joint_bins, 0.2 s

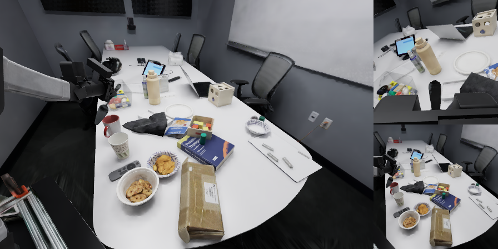R joints 41 122 85 21 25 29, 495 359 273, 93 26 -25, 15 -92 -37, 10. Camera 163 -281 580, 67 45 -59, 58 -82 4

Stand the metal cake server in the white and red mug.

130 151 160 132 100 95 0
